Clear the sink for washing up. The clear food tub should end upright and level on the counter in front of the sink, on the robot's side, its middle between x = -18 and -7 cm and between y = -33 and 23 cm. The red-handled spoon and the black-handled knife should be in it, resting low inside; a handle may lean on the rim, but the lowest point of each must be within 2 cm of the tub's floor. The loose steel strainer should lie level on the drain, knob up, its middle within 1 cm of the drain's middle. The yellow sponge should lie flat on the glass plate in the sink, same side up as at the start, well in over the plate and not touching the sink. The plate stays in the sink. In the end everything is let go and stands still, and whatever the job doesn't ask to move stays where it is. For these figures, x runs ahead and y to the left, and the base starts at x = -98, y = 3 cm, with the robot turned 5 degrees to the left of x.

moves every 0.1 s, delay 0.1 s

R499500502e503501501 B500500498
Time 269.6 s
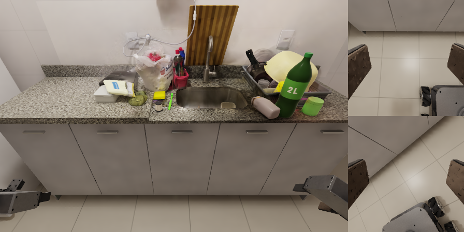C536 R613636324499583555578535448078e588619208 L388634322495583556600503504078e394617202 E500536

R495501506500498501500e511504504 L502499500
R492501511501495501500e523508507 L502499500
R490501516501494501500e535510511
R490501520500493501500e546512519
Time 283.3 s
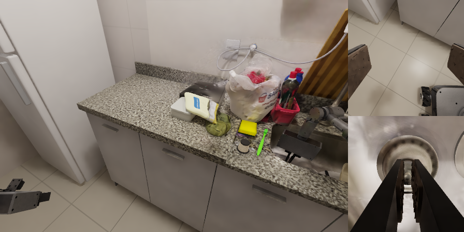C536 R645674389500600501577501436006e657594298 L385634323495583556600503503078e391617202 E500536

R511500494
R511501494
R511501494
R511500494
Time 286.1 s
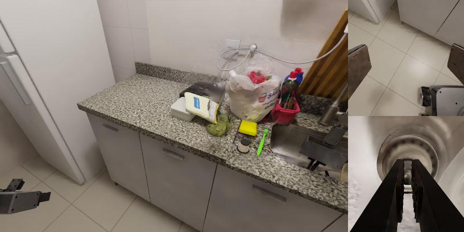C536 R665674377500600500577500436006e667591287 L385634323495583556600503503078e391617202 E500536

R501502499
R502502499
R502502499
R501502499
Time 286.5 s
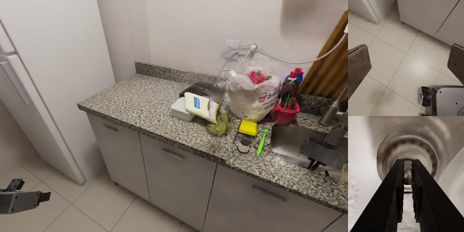C536 R666675377500600500577500436006e667591287 L385634323495583556600503503078e391617202 E500536

R501503499
R501502499
R501502499
R501502500
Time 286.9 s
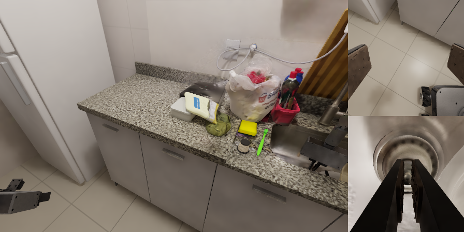C536 R666675377500600500577500436006e667591287 L385634323495583556600503503078e391617202 E500536

hold
hold
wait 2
R500500500500500500514
R500500500500500500511
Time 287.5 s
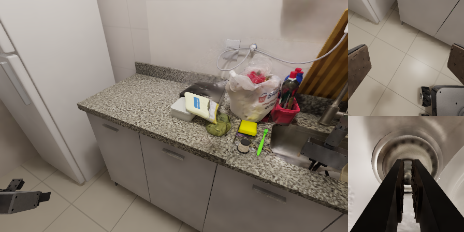C536 R667676377500600500577500436010e667591286 L385634323495583556600503503078e391617202 E500536

hold
hold
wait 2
R500494499502500499500
R500488499503500497500
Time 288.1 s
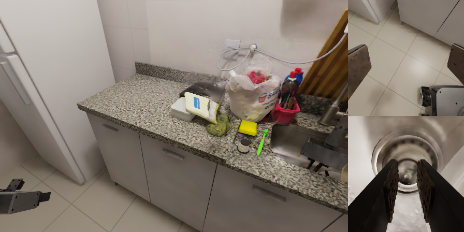C536 R666675377500600501577500436018e668590285 L385634322495583556600503503078e391617202 E500536

R500486499504500496500
R501486499504500497500
R501486499504500497500
R502489499504501497500
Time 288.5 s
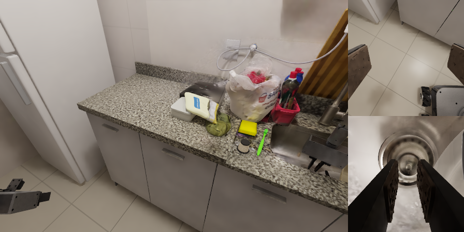C536 R666670376505600506577500436018e671589281 L385634323495583556600503503078e391617202 E500536

R501489498505500495500
R501487496508500493500
R501488495508500493500
R502495496504500496500
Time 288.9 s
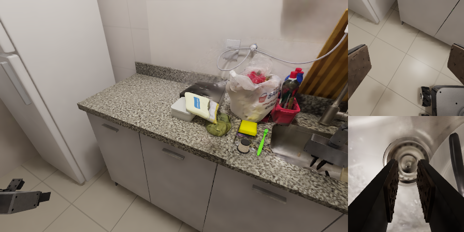C536 R666664376513598516576501435018e675587275 L385634323495583556600503503078e391617202 E500536

hold
hold
hold
hold
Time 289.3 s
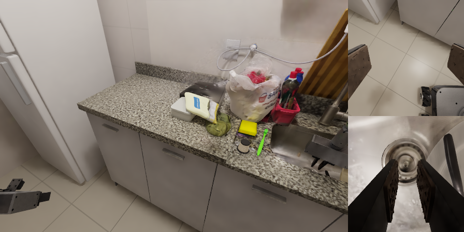C536 R666664375515597518577500436018e676586272 L385634323495583556600503503078e391617202 E500536

R503500494500499498500e500502496
R510499480499498492500e499508484
R519496465498498487500e498513472
R527490459499499484500e497514464
R530486461500501484500e497512464
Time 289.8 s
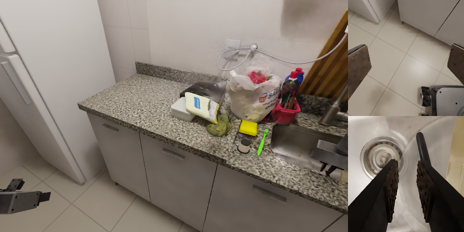C536 R675660363532593519577486437018e676589263 L385634323495583556600503503078e391617202 E500536

R521488473500502490500e498507476
R509496488499501496500e499502490
R502500497
hold
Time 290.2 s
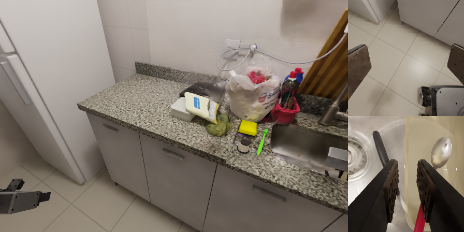C536 R680657356540590518574479436018e675592256 L385634323495583556600503503078e391617202 E500536

hold
hold
R501505500500499500515
R503509501500500500515
R503508501
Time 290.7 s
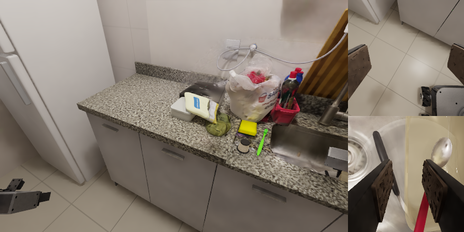C536 R681659356540590517574479436032e675592256 L385634323495583556600503503078e391617202 E500536

R502508501
R503508501
R502507500
R502506500
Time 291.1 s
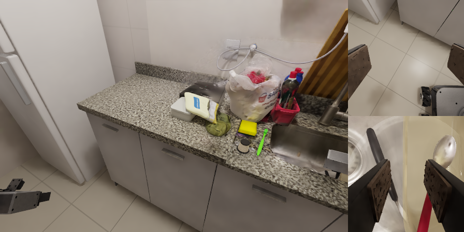C536 R682662357540590517574479436032e674593256 L385634323495583556600503503078e391617202 E500536

R502505501
R502505500
R501504500
R501504500
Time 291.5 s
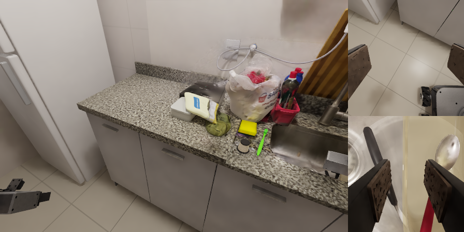C536 R683664357540590517574479436032e674594256 L385634323495583556600503503078e391617202 E500536

R501504501
R501503501
R501503500
R501502500
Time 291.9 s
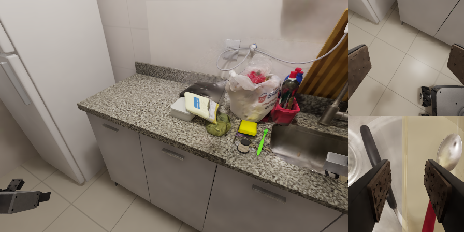C536 R683665357540590517574479436032e673594256 L385634323495583556600503503078e391617202 E500536

R500502500
R501503500
R501503501
R501502501
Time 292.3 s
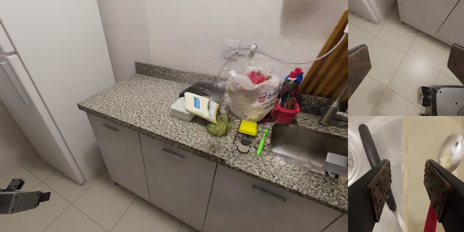C536 R684666357540590517574479436032e673594256 L385634323495583556600503503078e391617202 E500536

R501502500
R500503500
R500503500
R501503500
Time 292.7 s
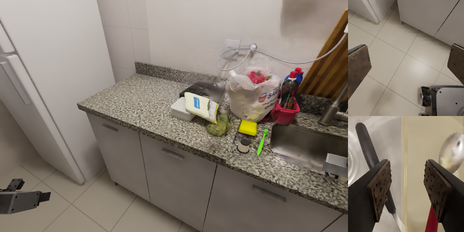C536 R684667357540590517574479436032e673595256 L385634323495583556600503503078e391617202 E500536

R501502500
hold
hold
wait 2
R500500500501500500468
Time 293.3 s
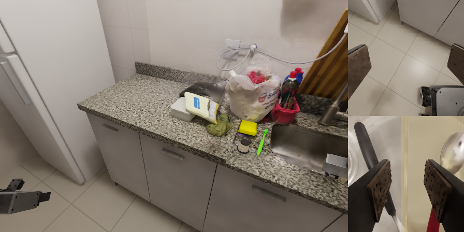C536 R684668357540590517574479436032e673595255 L385634323495583556600503503078e391617202 E500536

R500500500501500500468
R500500500500500500487
R500500500500500500495
R500500500500500500495
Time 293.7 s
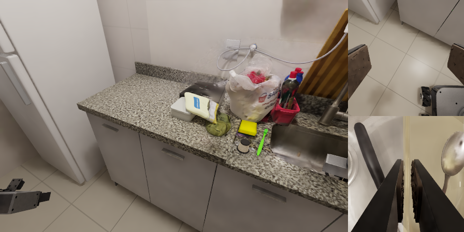C536 R684668357540590518574479436006e673595255 L385634323495583556600503503078e391617202 E500536

R500500500500500500495
R500494501500500501495
R500488501499500503495
R500487501498500504495
R500486501498500504495
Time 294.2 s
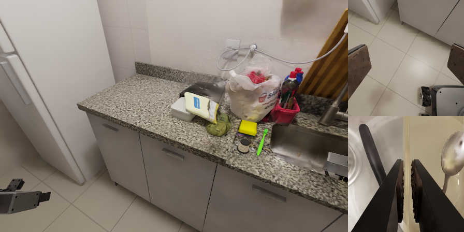C536 R684666357537591517575481436006e674594256 L385634323495583556600503503078e391617202 E500536

R500486501498500503495
R501486502499500503495
R500490502499500503495
R500495500
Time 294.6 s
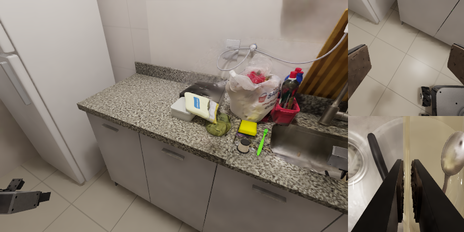C536 R684660358533593515576483437006e675592257 L385634323495583556600503503078e391617202 E500536

hold
hold
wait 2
R499494501500498500495e501498499
R494476501500492502495e505492496
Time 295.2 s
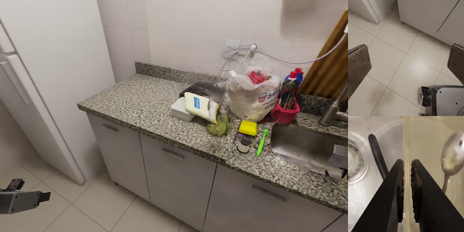C536 R684659358532594514576484437006e675590258 L385634323495583556600503503078e391617202 E500536

R487454501501485503495e509485492
R481437499501479503495e512480490
R475426495501473501495e513475489
R472424489501470499495e514472489
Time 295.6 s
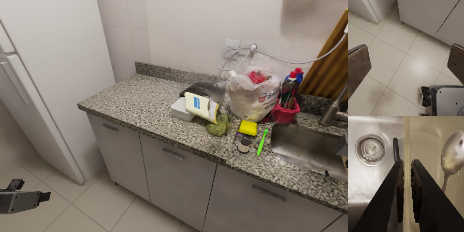C536 R675633358522595524593487466006e680583254 L385634323495583556600503503078e391617202 E500536

R470428484500469497495e512472490
R472439482500472495495e510475492
R478455484500478495495e507480494
R487475489500486496495e504488497
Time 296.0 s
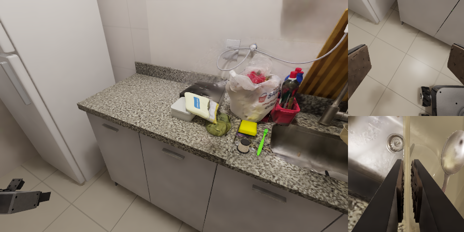C536 R664608352516593532598482503006e684574251 L385634323495583556600503503078e391617202 E500536

R494491496500495498495e501496499
hold
hold
hold
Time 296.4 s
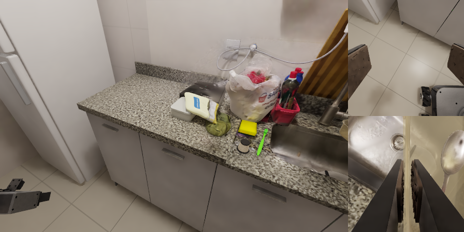C536 R662604350516593533597479511006e685571250 L385634323495583556600503503078e391617202 E500536

hold
R499502498499498500495e500501498
R496506494498494501495e499503493
R491511488498490501495e497507486
R487517481497486501495e496509479
R485521475496482501495e494510474
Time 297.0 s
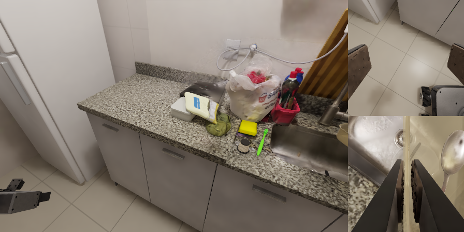C536 R658608344511594531594480527006e683573245 L385634322495583556600503503078e391617202 E500536

R483521471496480501495e492510470
R482520468496479502495e491509466
R482519466497477502495e489508462
R482516466499478502495e487506460
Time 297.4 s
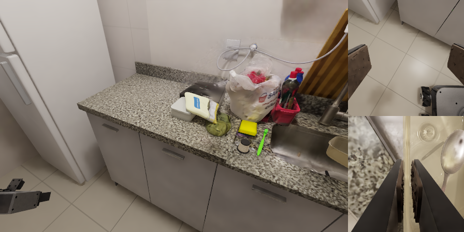C536 R652615333501596528582484554006e680577233 L385634322495583556600503503078e391617202 E500536

R483513466500479501495e485503460
R484510467500480501495e485501462
R486507470501483501495e485499466
R488504475501485500495e485498469
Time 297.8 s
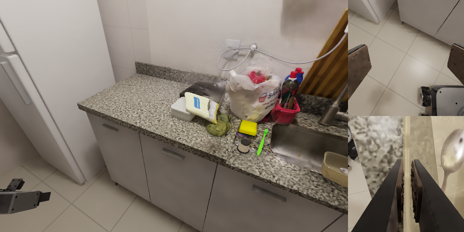C536 R644621318489596527558484580006e674578216 L385634322495583556600503503078e391617202 E500536

R490503480501488500495e488497476
R493502485501491500495e490497480
R497501491501495500495e493498488
R499500497e497499495
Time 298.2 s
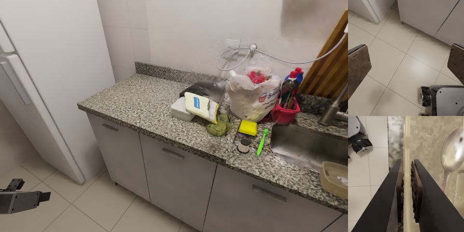C536 R640621311486595527546483587006e670577207 L385634322495583556600503503078e391617202 E500536

hold
hold
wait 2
R500502500
R500503500
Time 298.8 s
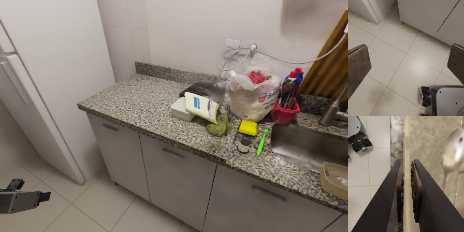C536 R640621311485595527546482587006e669577206 L385634322495583556600503503078e391617202 E500536

R499503500
R500503500
R500503500
R500502501
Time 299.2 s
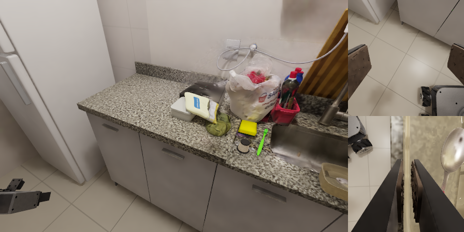C536 R640622311485595527546482587006e669577206 L385634322495583556600503503078e391617202 E500536

R500502501
R500503500
R500503500
R500503500
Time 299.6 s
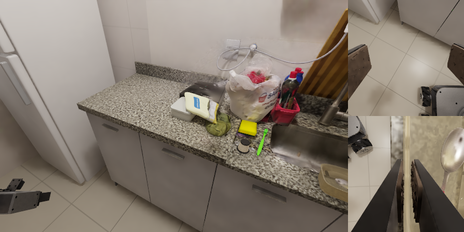C536 R640623311485595527546482587006e669577206 L385634322495583556600503503078e391617202 E500536

R500502500
R499502500
R499503500
hold
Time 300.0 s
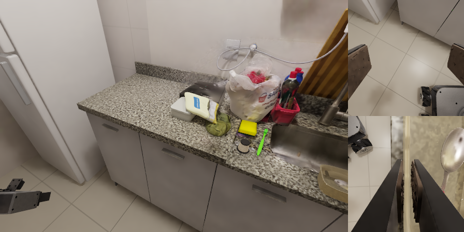C536 R640625311485595527546482587006e668578205 L385634322495583556600503503078e391617202 E500536

hold
hold
hold
R501500500500500500525
R500500500500500500525
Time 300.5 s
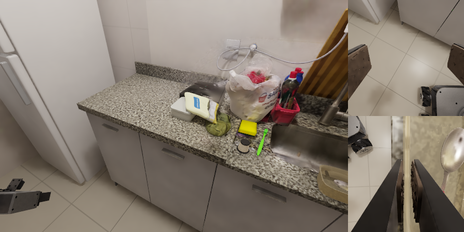C536 R640625311485595527546483587019e668578205 L385634322495583556600503503078e391617202 E500536

R500500501500500500511
hold
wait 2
R500494499
R501488498
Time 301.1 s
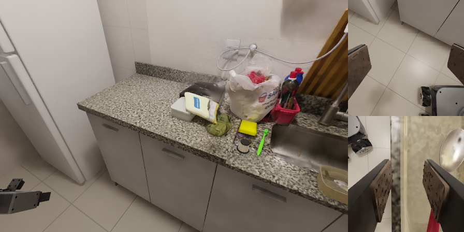C536 R640624311485595527546482587030e668578205 L385634322495583556600503503078e391617202 E500536

R502486498
R501487498
R501487498
R501487498
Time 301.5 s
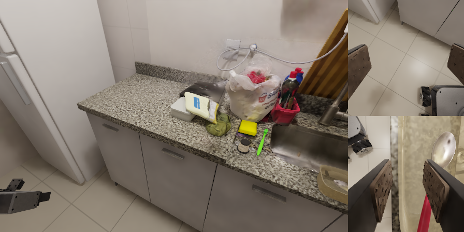C536 R640619311485595528546482587030e669576206 L385634322495583556600503503078e391617202 E500536

R501493499
hold
hold
hold
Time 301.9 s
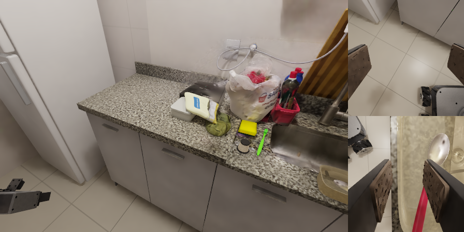C536 R641616311485595528546482587030e670575207 L385634322495583556600503503078e391617202 E500536

R500499501499501501500e503500504
R501497507498505502500e509499513
R502495514496509504500e515497524
R503491520494512505500e520494534
R504487524494515504500e522492540
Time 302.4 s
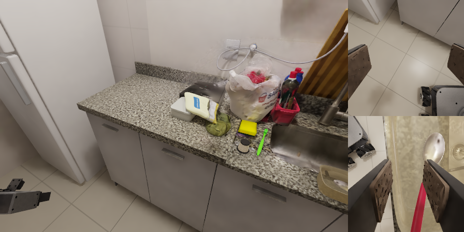C536 R642614315483596524558490581030e675573216 L385634323495583556600503503078e391617202 E500536

R505483526494516503500e521489542
R505482524494516503500e518486540
R506482522495514502500e514486535
R506484518496511501500e510487528
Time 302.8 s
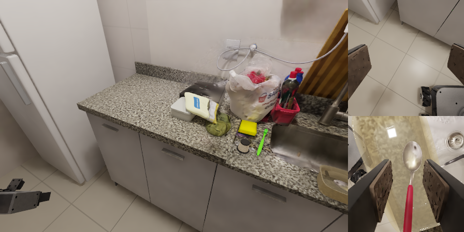C536 R643608324484597520575499567030e682570229 L385634322495583556600503503078e391617202 E500536

R503489510498507500500e506491517
R501495504e502496506
hold
hold
